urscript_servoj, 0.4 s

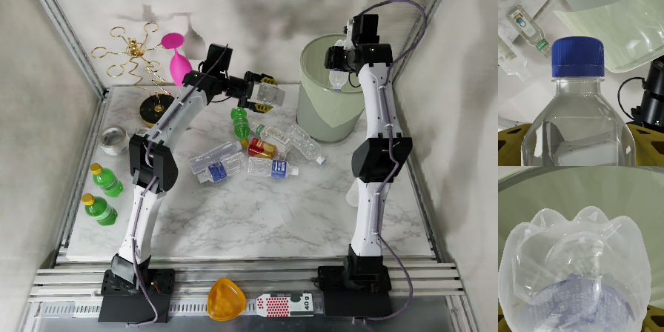R joints 1 132 147 -58 -2 5, 598 -301 276, 72 2 -69, -5 -99 -9, 56. L joints -25 138 138 -38 63 -102, 458 -84 273, -6 -96 -28, 73 -24 64, 50. Camera -164 -10 951, 50 0 -87, -1 -100 -1
servoj([0.0206, 2.3027, 2.5635, -1.0169, -0.0300, 0.0884]) # right
rq_move(102) # right
servoj([-0.4310, 2.4097, 2.4058, -0.6713, 1.0940, -1.7837]) # left
rq_move(117) # left

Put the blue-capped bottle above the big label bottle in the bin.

servoj([0.0188, 2.5087, 2.6815, -1.0395, -0.0126, -0.0012]) # right
rq_move(212) # right
servoj([-0.4316, 2.4176, 2.4183, -0.6673, 1.0928, -1.7740]) # left
rq_move(232) # left
